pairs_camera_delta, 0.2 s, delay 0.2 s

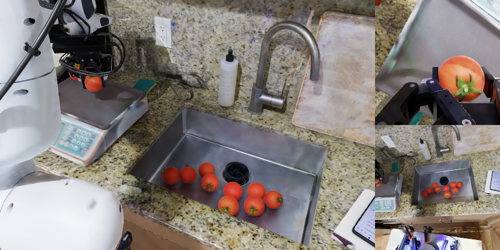R -292 -128 954, 4 80 59, -100 8 -5, 54. Camera 825, 0 -77 -63

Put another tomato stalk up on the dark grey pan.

position x=-109 y=-24 z=+84 rotation rx=-1.4 ry=-2.8 rz=+0.2 grip=-40
